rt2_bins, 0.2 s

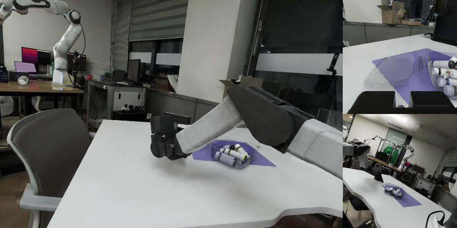R 612 139 25, 68 -72 -10, -73 -69 4, 0. Camera -1 392 294, 94 -28 -20, -26 -96 12

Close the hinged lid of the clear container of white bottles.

0 132 119 124 127 125 124 255
